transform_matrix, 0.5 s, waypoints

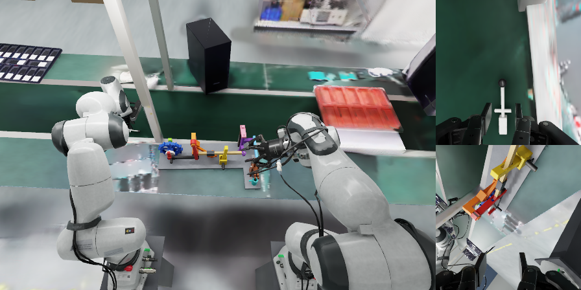R 365 -113 318, 8 81 -58, -73 -35 -58, 46. L 683 513 52, 0 -3 -100, -99 15 -1, 34. Camera -132 6 1185, 53 0 -85, 4 -100 2
right matrix: 0.677 -0.732 0.076 0.365 -0.471 -0.351 0.809 -0.113 -0.565 -0.584 -0.583 0.318; gripper: 0.046
left matrix: -0.149 -0.989 0.003 0.683 -0.988 0.149 -0.034 0.513 0.033 -0.008 -0.999 0.052; gripper: 0.034

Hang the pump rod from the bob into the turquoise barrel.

right matrix: 0.675 -0.734 0.073 0.366 -0.469 -0.351 0.811 -0.113 -0.570 -0.581 -0.581 0.318
left matrix: -0.112 -0.994 -0.001 0.689 -0.994 0.112 -0.016 0.518 0.016 -0.001 -1.000 0.056; gripper: 0.035
